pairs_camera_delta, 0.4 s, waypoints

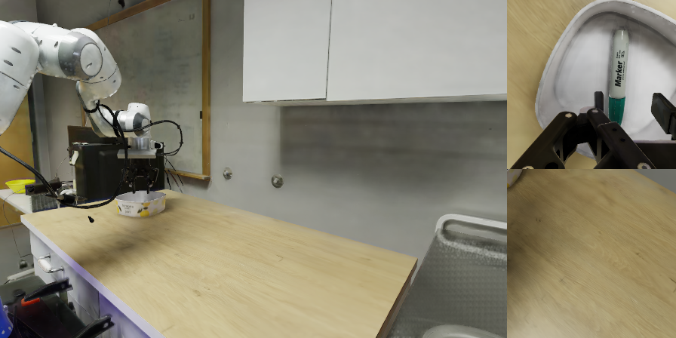R -461 90 1149, -3 99 15, -99 -1 -16, 48. Camera 361, 3 -99 -15

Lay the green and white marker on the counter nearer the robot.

position x=-1 y=+68 z=+12 rotation rx=+0.3 ry=-1.0 rz=-0.5 grip=-1
